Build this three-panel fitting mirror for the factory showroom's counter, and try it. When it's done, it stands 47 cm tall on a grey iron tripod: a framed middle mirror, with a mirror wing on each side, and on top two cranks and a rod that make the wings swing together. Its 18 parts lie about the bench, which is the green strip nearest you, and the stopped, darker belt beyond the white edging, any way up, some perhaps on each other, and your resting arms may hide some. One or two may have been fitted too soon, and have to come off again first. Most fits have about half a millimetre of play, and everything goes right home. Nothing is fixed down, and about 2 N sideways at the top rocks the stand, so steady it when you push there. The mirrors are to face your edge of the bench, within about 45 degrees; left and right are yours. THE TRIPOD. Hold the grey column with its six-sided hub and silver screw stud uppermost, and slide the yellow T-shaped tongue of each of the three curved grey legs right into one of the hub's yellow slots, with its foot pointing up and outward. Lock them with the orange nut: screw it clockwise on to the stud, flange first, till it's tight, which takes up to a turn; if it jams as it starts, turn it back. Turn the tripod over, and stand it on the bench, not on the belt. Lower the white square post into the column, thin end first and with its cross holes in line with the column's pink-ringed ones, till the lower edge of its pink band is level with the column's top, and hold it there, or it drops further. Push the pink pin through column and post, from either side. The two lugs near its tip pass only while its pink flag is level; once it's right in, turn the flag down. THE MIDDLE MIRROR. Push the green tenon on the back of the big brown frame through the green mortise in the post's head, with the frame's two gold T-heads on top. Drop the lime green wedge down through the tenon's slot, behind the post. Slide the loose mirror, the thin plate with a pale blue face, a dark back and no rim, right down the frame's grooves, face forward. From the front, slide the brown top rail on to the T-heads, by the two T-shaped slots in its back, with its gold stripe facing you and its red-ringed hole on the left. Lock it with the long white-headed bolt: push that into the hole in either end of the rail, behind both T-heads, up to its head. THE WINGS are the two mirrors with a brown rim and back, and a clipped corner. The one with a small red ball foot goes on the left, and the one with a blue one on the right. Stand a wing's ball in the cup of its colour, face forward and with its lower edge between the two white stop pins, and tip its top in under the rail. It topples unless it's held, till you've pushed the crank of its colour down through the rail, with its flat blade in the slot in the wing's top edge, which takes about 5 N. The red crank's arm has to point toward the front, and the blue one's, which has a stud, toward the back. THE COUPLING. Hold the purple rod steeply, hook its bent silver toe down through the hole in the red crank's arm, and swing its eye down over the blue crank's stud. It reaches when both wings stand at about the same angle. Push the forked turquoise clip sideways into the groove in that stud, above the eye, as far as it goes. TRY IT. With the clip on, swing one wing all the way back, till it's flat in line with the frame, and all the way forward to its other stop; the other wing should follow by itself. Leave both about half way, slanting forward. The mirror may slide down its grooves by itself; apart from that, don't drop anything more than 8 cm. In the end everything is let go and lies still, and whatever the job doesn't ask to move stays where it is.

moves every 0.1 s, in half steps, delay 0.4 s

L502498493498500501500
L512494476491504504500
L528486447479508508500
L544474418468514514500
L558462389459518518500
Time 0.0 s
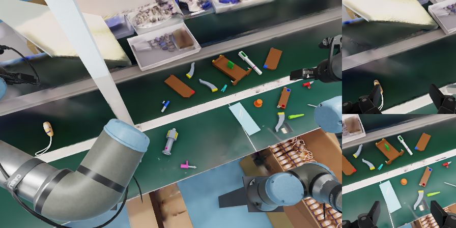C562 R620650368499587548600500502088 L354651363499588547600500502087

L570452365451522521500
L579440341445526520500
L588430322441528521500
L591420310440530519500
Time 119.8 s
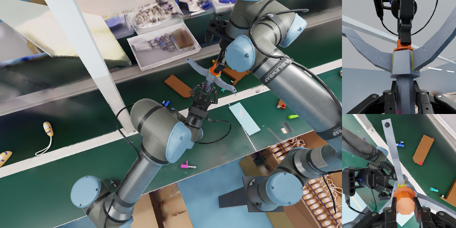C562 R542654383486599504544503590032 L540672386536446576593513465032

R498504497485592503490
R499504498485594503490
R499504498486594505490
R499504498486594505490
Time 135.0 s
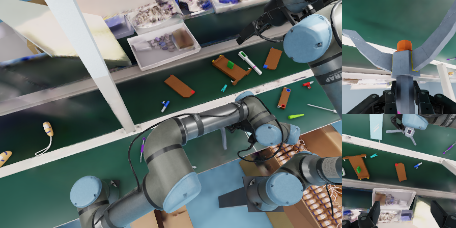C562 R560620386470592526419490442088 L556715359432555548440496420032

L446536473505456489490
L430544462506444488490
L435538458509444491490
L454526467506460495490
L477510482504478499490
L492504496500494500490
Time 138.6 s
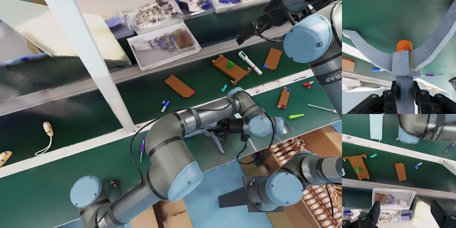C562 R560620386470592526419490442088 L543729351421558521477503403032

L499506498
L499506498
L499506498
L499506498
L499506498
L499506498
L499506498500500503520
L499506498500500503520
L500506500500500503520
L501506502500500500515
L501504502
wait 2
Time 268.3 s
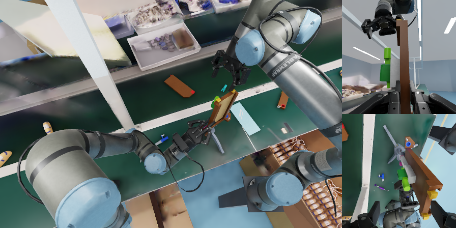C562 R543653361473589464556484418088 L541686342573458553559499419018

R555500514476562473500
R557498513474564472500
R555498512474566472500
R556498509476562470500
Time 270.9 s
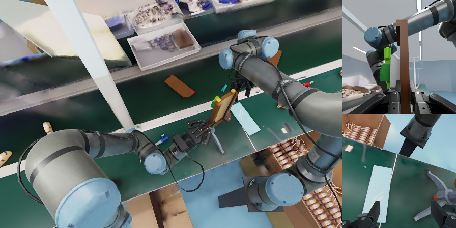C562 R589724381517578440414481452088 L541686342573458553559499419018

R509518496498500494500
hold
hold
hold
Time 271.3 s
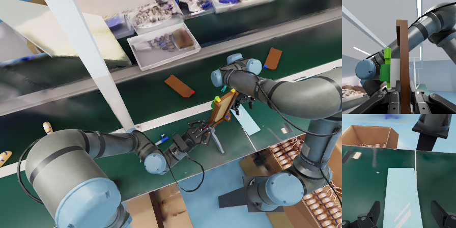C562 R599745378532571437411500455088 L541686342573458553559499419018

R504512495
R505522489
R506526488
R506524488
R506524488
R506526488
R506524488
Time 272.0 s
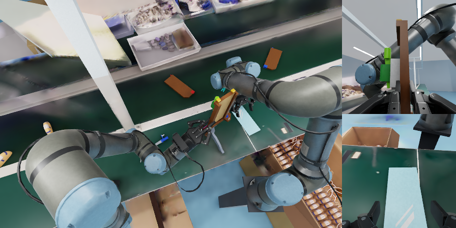C562 R600748376532570437411500455088 L541686342573458553559499419018

R506522491
R506518491
R504512495501500502460
R503504498501500502460
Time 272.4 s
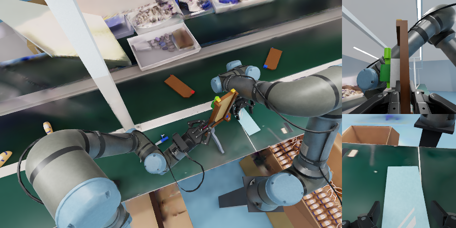C562 R601752374532570437411500455088 L541686342573458553559499419018

R500500500500500500460
R500494503500500500460
R500496503500500500460
R500496503500500500460
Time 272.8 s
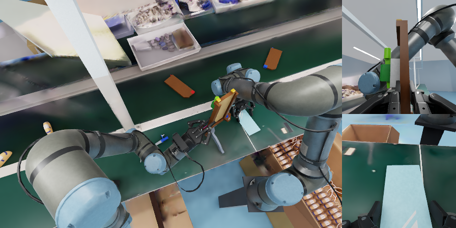C562 R602754373532571437411500455079 L541686342573458553559499419018

hold
hold
hold
hold
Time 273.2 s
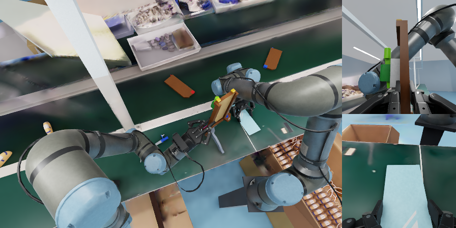C562 R602754373532570437411500455079 L541686342573458553559499419018

R500488500
R500476500
R500466500
R498464501
R498464501
R498478501
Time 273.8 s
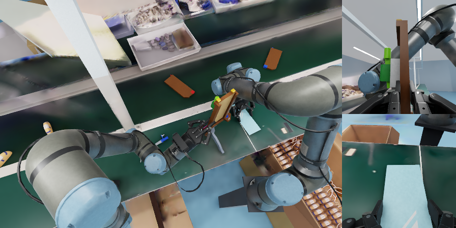C562 R602752373532570437411500455079 L541686342573458553559499419018

R500490500
hold
hold
hold
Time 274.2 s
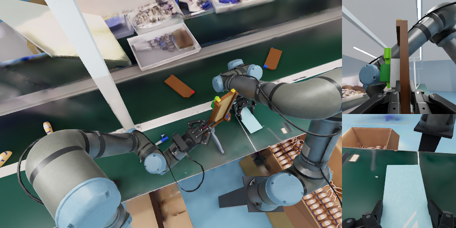C562 R602746373532570437411500455079 L541686342573458553559499419018

R496478501504504505490
R491418501509514516490
R483340497517526530490
R483278487524536540490
R488260469528536542490
R494282458525532538490
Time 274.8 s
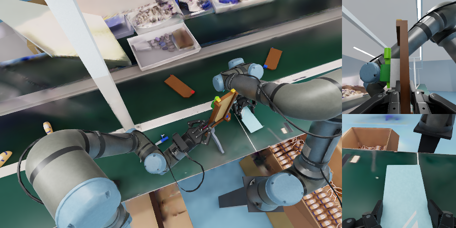C562 R601742373528572437410498457079 L541686342573458553559499419018

R497350462517520527490
R497428480508510514490
R498482494
hold
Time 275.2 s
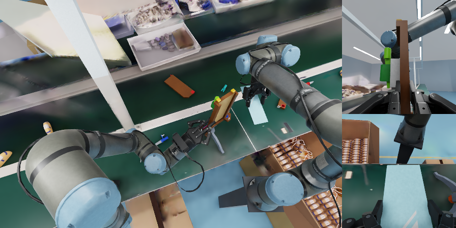C562 R599702369496585447405481476080 L541686342573458553559499419018

hold
hold
R490490497503500498490
R469462485512496496490
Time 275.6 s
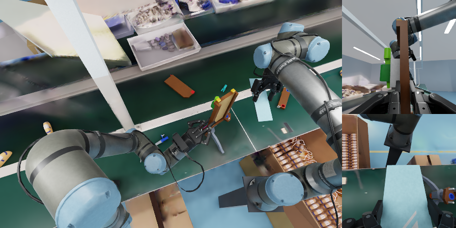C562 R599693367489586450405476479080 L541686342573458553559499419018

R440424465524490495490
R416388440535484494490
R406366415543482498490
R413356390548482505490
R431358375549484513490
R457370370546486519490
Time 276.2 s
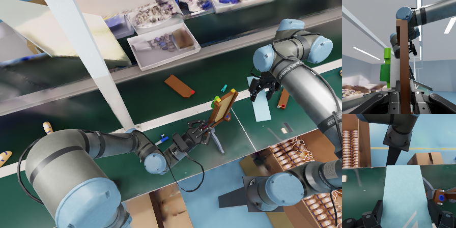C562 R590681361493592460406481472080 L541686342573458553559499419018

R483388379539488523490
R502412397530488525490
R512436422522492524490
R512464452512494516490
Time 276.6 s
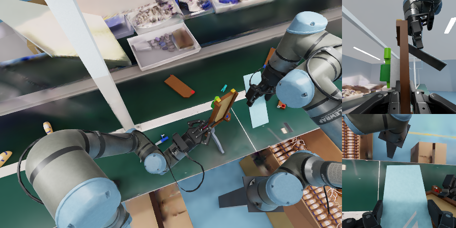C562 R576656341490599489410486458080 L541686342573458553559499419018

R506486478506498508490
R501498494
hold
hold
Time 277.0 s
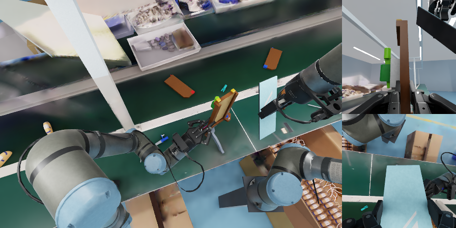C562 R577643325476597503415481450080 L541686342573458553559499419018

hold
R498500507502500499490
R491500521510498497490
R478498541523496498490
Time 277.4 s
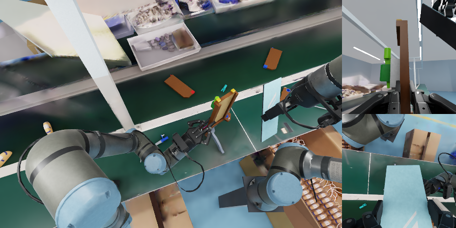C562 R577642324475597504416481450080 L541686342573458553559499419018

R462492557536494498490
R448484568544496503490
R431472572548496507490
R421460568548496515490
R415448560547496520490
R415442547542498524490
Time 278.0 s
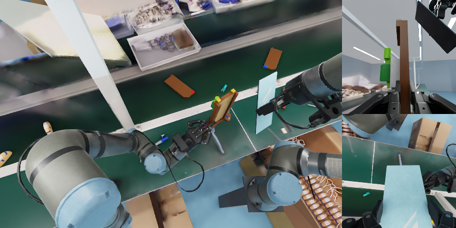C562 R572641333476595522417491445080 L541686342573458553559499419018

R423444534535498524490
R438454520527500520490
R461470508518500514490
R482486503508500507490
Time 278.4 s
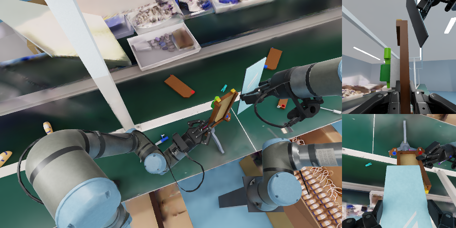C562 R557633345465581547419499442080 L541686342573458553559499419018

R496498501
hold
hold
hold
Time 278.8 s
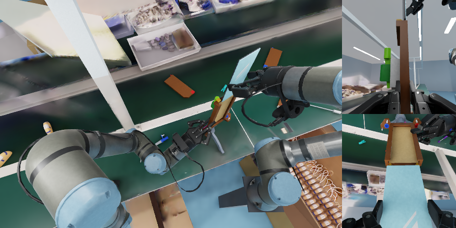C562 R549626347457570557419498441080 L541686342573458553559499419018

hold
R498504501
R498506501
R498508501
R497506500
R500504500499502498490
R500504500
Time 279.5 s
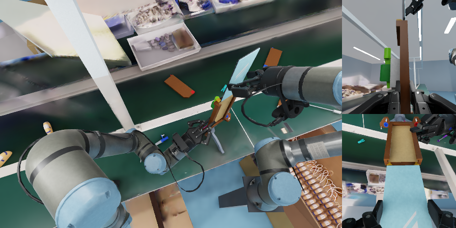C562 R548627347457571556419498441080 L541686342573458553559499419018

R500504500
R500506500
R500506500
R501506502
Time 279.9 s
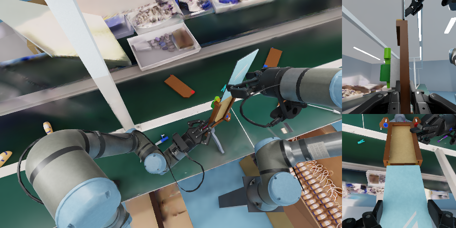C562 R548628347458571556419499442080 L541686342573458553559499419018

R501504502
R501504502
R500504500
R501504502
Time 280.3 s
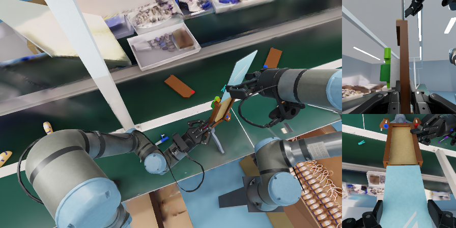C562 R548629347458571556419499442080 L541686342573458553559499419018

R501504502
hold
hold
hold
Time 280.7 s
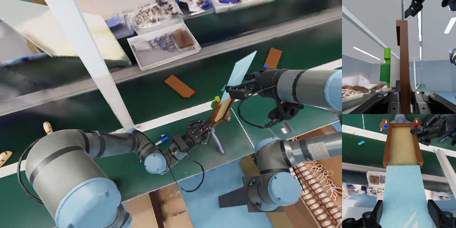C562 R548630348458571556419499442080 L541686342573458553559499419018

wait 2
R500500500
R499502498
R499504498
R500506500
R501506502
R500506500
R499506498
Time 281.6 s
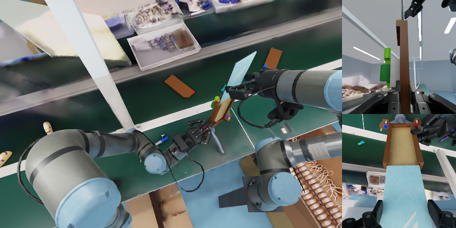C562 R548630347458571556419498442080 L541686342573458553559499419018

R500506500
R500506500
R498506501
R498504501
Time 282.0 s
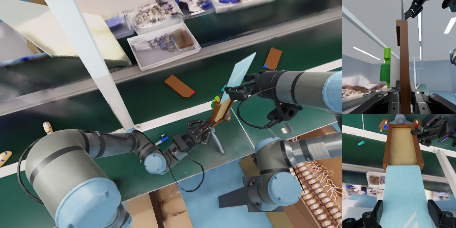C562 R548632347458571556419498442080 L541686342573458553559499419018

hold
hold
hold
hold
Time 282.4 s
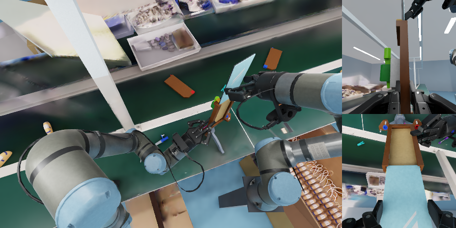C562 R548632348458571556419498442080 L541686342573458553559499419018

R499492498
R499482498
R502482499
R500492500
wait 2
